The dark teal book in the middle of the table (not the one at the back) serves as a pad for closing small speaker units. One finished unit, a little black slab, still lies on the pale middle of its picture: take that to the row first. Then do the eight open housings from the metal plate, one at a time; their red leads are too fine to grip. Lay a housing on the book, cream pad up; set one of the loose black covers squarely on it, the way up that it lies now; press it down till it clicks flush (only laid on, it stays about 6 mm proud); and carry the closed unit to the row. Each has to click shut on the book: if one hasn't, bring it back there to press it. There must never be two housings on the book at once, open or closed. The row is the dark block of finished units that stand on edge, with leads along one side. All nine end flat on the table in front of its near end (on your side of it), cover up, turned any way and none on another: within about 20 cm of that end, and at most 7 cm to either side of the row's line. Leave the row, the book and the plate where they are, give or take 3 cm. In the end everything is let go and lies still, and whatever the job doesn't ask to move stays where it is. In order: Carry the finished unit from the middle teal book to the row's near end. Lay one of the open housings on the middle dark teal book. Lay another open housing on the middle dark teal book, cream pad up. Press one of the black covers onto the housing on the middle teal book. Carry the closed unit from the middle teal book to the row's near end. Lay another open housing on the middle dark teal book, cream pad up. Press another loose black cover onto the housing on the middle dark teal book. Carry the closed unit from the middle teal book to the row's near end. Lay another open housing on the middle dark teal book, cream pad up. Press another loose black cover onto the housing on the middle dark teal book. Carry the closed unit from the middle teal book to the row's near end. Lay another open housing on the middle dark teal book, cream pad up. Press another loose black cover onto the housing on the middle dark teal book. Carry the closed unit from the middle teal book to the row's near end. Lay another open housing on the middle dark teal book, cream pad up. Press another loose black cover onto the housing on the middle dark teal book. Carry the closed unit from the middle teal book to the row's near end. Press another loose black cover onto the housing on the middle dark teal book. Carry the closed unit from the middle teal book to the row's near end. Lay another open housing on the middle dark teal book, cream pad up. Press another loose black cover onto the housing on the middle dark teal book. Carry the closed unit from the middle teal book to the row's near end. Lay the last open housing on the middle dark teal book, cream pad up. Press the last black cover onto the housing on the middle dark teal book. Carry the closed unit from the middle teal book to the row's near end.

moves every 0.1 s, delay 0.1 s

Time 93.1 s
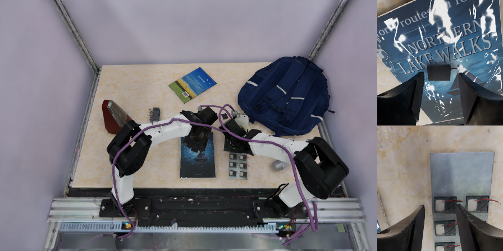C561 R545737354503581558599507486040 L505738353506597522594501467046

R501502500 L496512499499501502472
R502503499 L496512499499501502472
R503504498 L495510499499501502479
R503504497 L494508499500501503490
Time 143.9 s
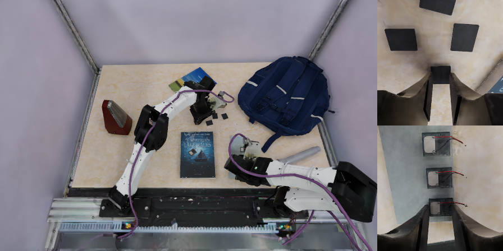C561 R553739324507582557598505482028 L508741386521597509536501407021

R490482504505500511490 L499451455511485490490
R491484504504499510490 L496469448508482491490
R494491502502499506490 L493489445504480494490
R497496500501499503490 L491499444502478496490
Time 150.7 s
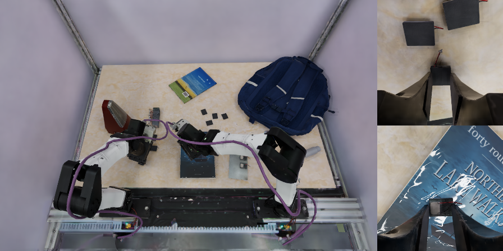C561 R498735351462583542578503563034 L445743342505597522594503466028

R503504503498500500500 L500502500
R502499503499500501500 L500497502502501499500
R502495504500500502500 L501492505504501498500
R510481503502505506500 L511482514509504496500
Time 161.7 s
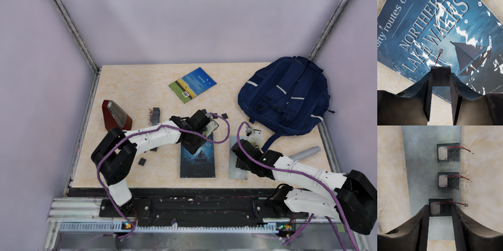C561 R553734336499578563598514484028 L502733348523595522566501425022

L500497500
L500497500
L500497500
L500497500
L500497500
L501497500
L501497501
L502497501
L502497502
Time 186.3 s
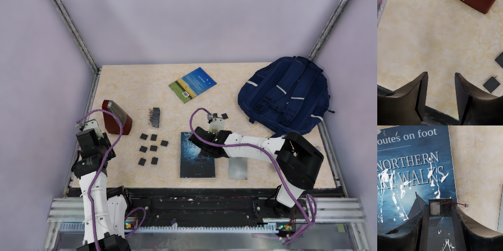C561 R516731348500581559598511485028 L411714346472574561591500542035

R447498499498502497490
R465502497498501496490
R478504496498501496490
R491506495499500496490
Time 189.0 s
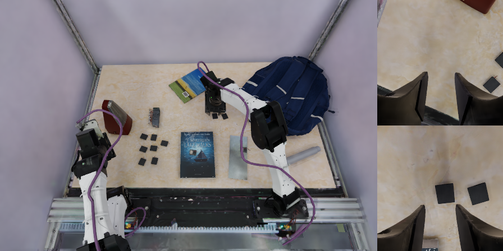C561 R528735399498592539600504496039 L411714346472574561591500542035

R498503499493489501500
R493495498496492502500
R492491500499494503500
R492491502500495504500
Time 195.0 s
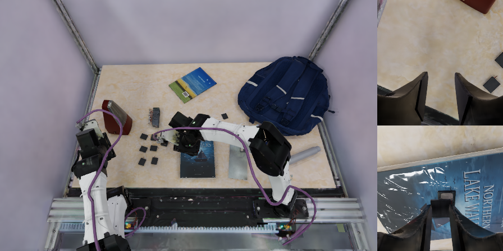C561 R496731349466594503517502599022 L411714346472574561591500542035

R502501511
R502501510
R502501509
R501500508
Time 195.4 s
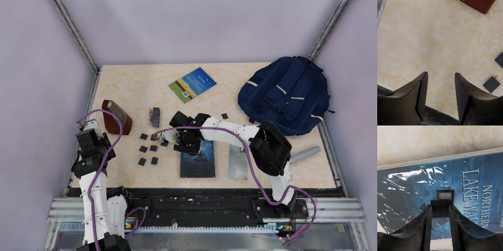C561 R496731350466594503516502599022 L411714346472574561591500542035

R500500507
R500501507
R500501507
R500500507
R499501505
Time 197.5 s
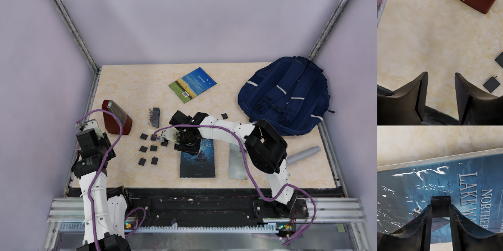C561 R497734351469595501517504599022 L411714346472574561591500542035

R502513498499500497490
R503515497498500497490
R504519497498500496490
R504520497497500495490
R504522496497500495490
R504518497498500496514
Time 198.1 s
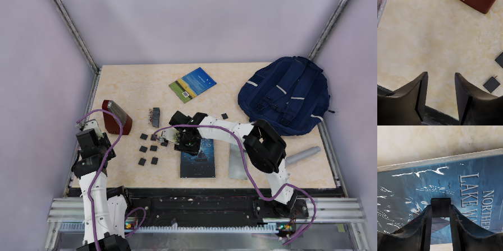C561 R497735351470595500517505599022 L411714346472574561591500542035

R503514497499500498500
R501506499500500500490
R500500500500500500480
R500500500500500500483
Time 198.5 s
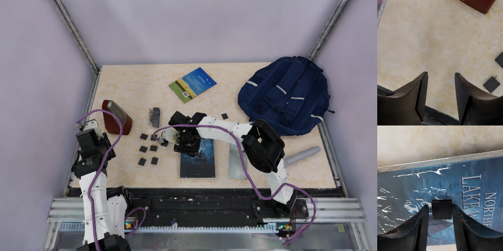C561 R497736351471596499516506598026 L411714346472574561591500542035

R501500501500500500491
R500500501500500500491
R499494501501500501491
R498488501502500503490
R485484503503501504490
R473481504504502506490
R453478505504503508490
R439484501503504507490
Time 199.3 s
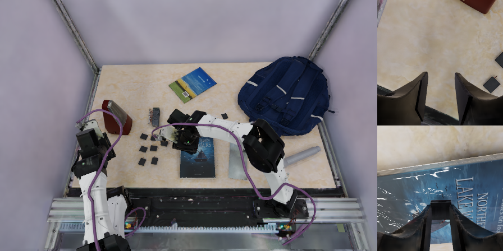C561 R493732353467594502516504599022 L411714346472574561591500542035

R433500495501505503490
R435511492499506500490
R449520491498506497490
R461523493498507495490
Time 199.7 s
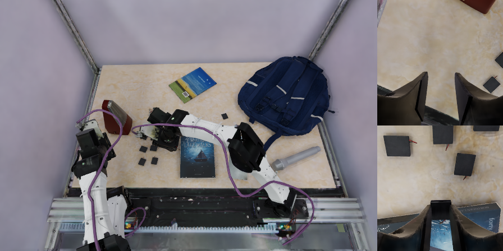C561 R471730355460592505517502599022 L411714346472574561591500542035

R480521493498506494490
R490516493498505494490
R501515491498504494490
R503514492499503494490
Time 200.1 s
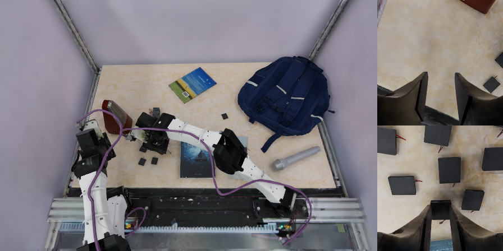C561 R463737355463593503520504598022 L411714346472574561591500542035

R503514493499503495490
R502515493500502495490
R501512494500502496515
R500509494500502497515
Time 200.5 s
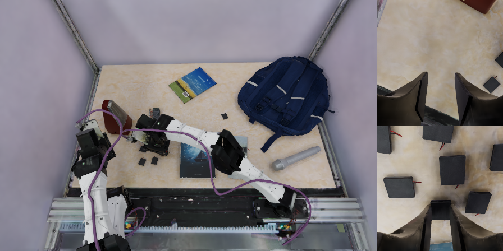C561 R464740354467594502521506598022 L411714346472574561591500542035

R499506495501502498513
R499502496
R498498497502502500500
R497494497
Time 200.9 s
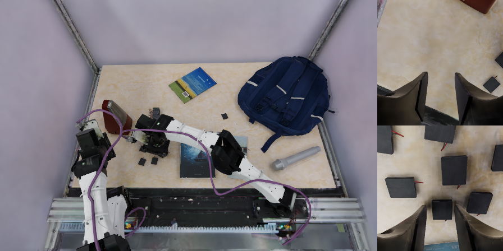C561 R464740354467594502521506598035 L411714346472574561591500542035

R500471500504505506508
R502447502507507511508
R511441504507512513506
R513436509509515516500
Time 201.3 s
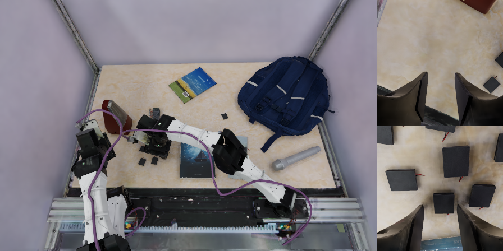C561 R467738352467594502523506597042 L411714346472574561591500542035

R520449513509520517500
R529468514507524515500
R544483516506531514500
R552488519506536514500
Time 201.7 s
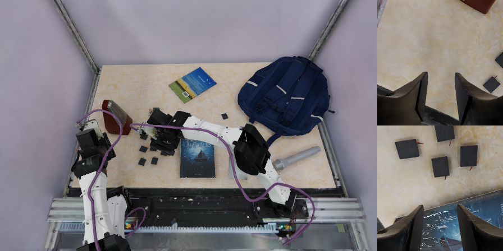C561 R476725351458590511535505593043 L411714346472574561591500542035

R560488520507540516500
R562486522508543517500
R565488522510545517500
R567491522510546516500
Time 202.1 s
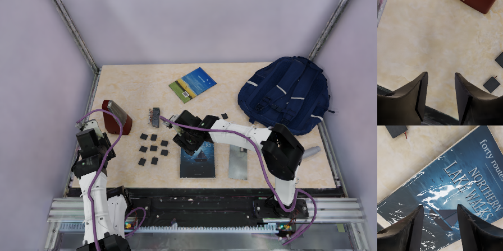C561 R499726352460587527564507576043 L411714346472574561591500542035

R569495521511546515500
R570497520511546514500
R569500520510545511500
R568503518510543509500
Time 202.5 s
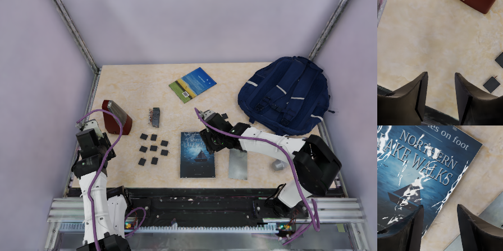C561 R523726353467582547589510545043 L411714346472574561591500542035

R565511516508540505500
R565518511505537502500
R558522508503532499500
R553524505501529497500
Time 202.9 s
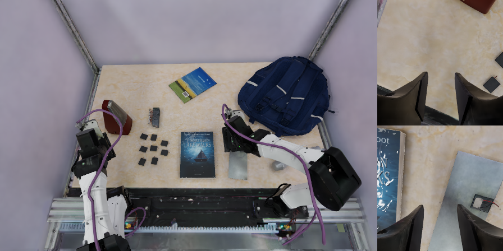C561 R543730354484580557599511511043 L411714346472574561591500542035

R539520503502522497500
R529516502502517497500
R518510503503511498500
R511506503503508498500
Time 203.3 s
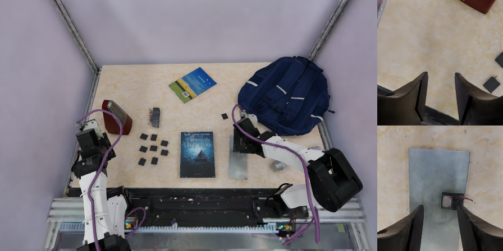C561 R554736353497582557599508493043 L411714346472574561591500542035

R509505503504506498500
R508505502503506498500
R507505502503505498500
R507505502503505498500
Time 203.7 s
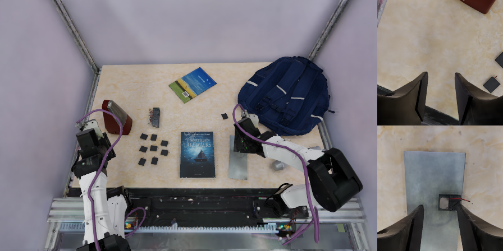C561 R555736353499582557599508491043 L411714346472574561591500542035

R506505501503504498500
R504503501502503499500
R502500502
R501499502
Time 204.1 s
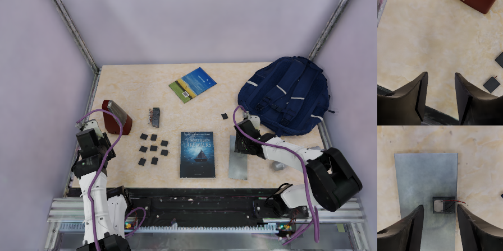C561 R557737353502581559599507487043 L411714346472574561591500542035

hold
hold
hold
hold
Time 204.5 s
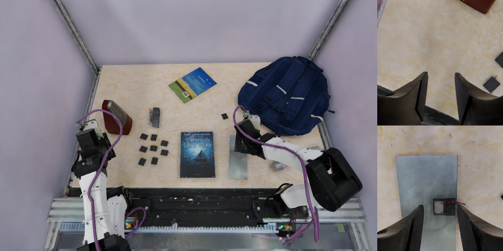C561 R557737354503580559599507486043 L411714346472574561591500542036

R501503498498499499500
R502507497497499499500
R502509496496499498500
R503511495495499498500
R502510495495499498500
R502509495496499498500
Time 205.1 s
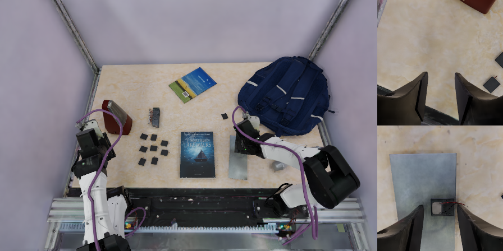C561 R557739353504582557599505486043 L411714346472574561591500542035

R501508496496499498476
R502509495496499498476
R503508495496499498481
R501504494496498499491
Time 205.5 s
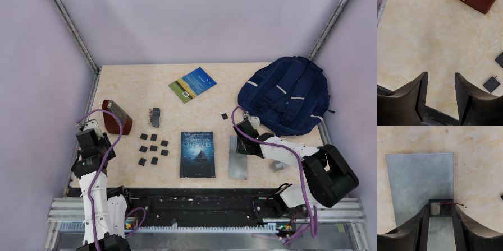C561 R558740353505582557599504486028 L411714346472574561591500542035

R500500496498499500491
R499495497499499501491
R486485499503499503490
R474475501506499506490
R455467500507500508490
R441463501507500508490
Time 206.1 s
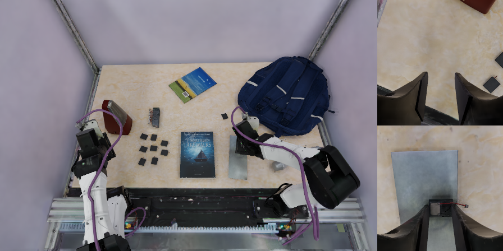C561 R555738352503581558599506486028 L411714346472574561591500542035

R430466500504502507490
R428476496501503504490
R429489490497505500490
R431494488496505498490
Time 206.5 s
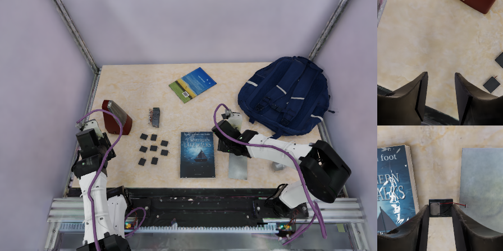C561 R532730353495578562598514490028 L411714346472574561591500542035

R434495488496506498490
R438494489497506497490
R447497489497505496490
R455501489497504494490
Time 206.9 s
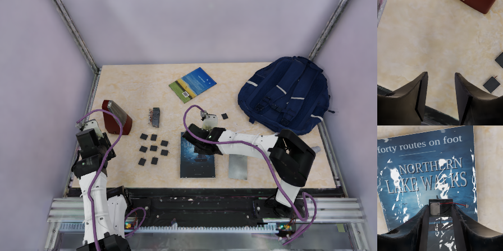C561 R509730351496580560598514487028 L411714346472574561591500542035

R473505490497503493490
R486506491497503493490
R499507492497502492490
R503508494498501493490
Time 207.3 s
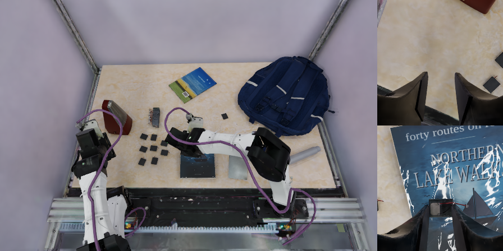C561 R498733349501582557598510484028 L411714346472574561591500542036

R503507494499500493490
R502507494499500494490
R502504495499499495514
R502505495498499495512
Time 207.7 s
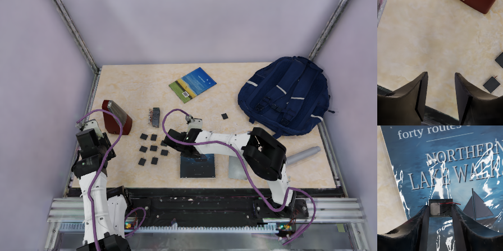C561 R499735349504583556598506483029 L411714346472574561591500542036

R502502495499499496510
R503500495499499496500
R502496495499499497500
R501491496500499498500
R507483506500497501500
R513475517500494503500
R525477533498490503500
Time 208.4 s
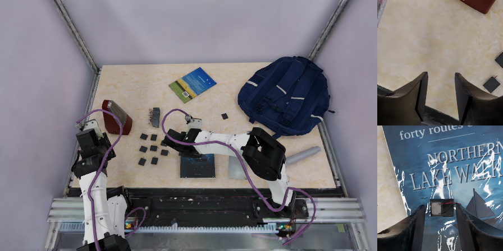C561 R499735349504582557598507484039 L411714346472574561591500542036

R535480546496486503500
R542487556493481501500
R543493558492476499500
R542494558491472499500
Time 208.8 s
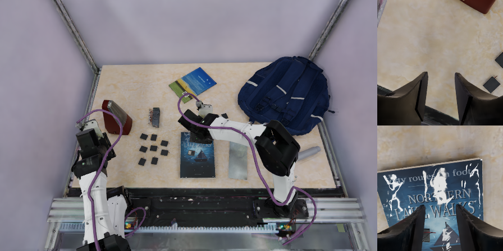C561 R512731365500584554599508488039 L411714346472574561591500542036

R541493560491470499500
R536493561491469499500
R533496561491470498500
R531506547488471496500
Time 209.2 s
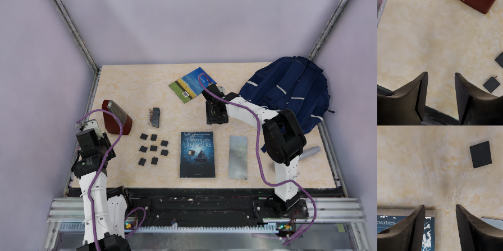C561 R529731386493588547600506504039 L411714346472574561591500542036

R529513535486473495500
R520515517486478496500
R512514505488482497500
R503506495491486499500
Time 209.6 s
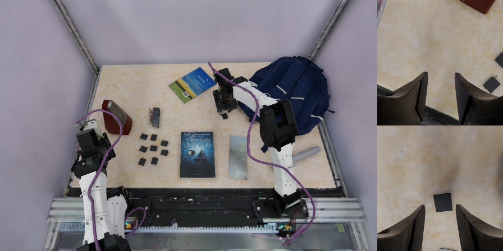C561 R540736401490593537598503520039 L411714346472574561591500542036

R497498494494490501500
R495493497497493502500
R495492498498495502500
R495493499498495502500
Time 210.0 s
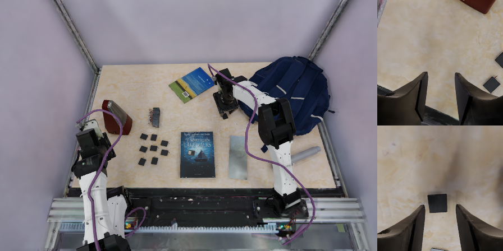C561 R541738400490594531597502526039 L411714346472574561591500542036

R495493499498496502500
R496494499499497502500
R497498498
R499501497
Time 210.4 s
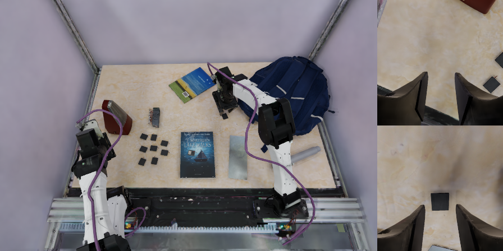C561 R540736400487594531596504529039 L411714346472574561591500542036

R500501498
hold
hold
hold
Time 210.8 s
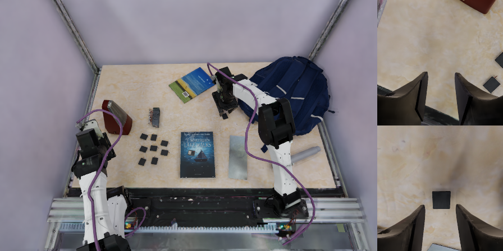C561 R540736400487595529595504529039 L411714346472574561591500542036

R501507499499500499500
R501513497498501499500
R501517496497501498500
R501518496496501498500
R502519496496501498500
R501519495496501498500
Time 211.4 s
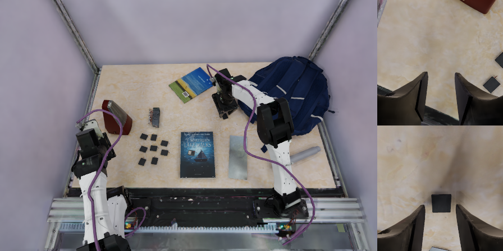C561 R540740399488596527595504529039 L411714346472574561591500542036

R501514497497501499473
R501514497497501499473
R500511497498500499479
R500509497498500499491
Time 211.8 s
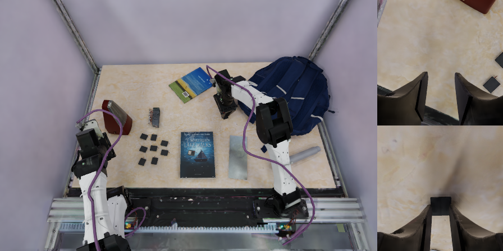C561 R540741399488596526596504529022 L411714346472574561591500542036

R500502498500501500492
R499495500501501501491
R490479494505495502490
R481462487509489504490
R467453472510480505490
R453446461513472506490
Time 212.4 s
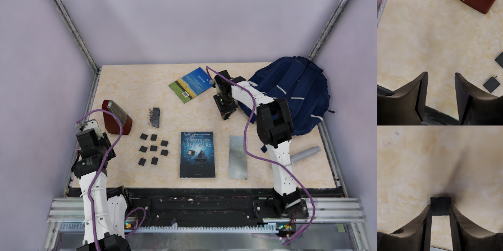C561 R540739396488596526594503533022 L411714346472574561591500542036

R441454451512464506490
R439469442509460504490
R440485436506457502490
R441494433504456501490
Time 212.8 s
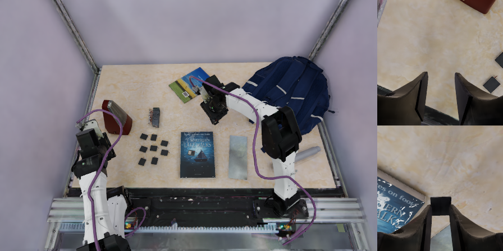C561 R523726382475593527578503562022 L411714346472574561591500542036

R444497434503457500490
R446496436503459501490
R453497442503463501490
R461500447501467500490
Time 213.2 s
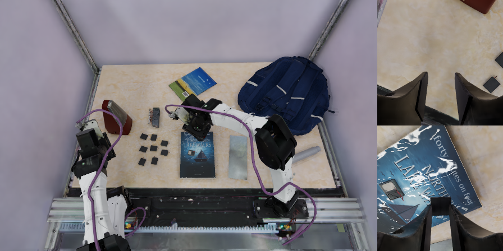C561 R505728363468594514545502589022 L411714346472574561591500542036

R474505461500476499490
R484511472499483498490
R494511484498491498490
R498510491498495498490
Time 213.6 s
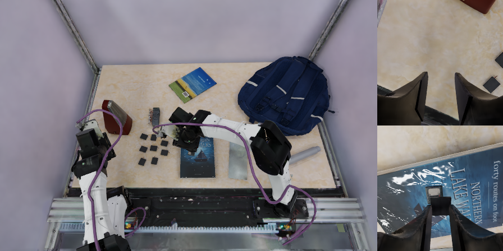C561 R495728353466594507523501597022 L411714346472574561591500542036

R499506493498497499490
R499504493
R499503493
R499503494
